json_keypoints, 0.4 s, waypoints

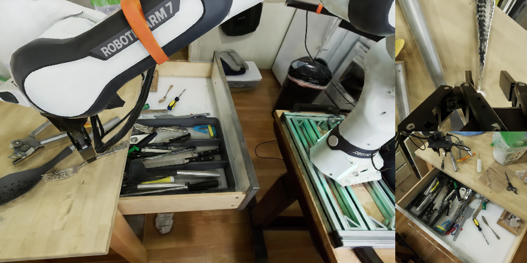R 744 84 41, 3 4 -100, -63 78 1, 36. Camera 499 358 457, -6 -66 -75, -100 0 7
{"arm": {"points": [741.2, 79.1, 161.3, 761.9, 61.8, 41.1, 726.7, 105.3, 41.7]}}

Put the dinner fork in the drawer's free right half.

{"arm": {"points": [743.4, 79.6, 136.7, 766.7, 63.6, 16.8, 731.8, 107.2, 17.2]}}
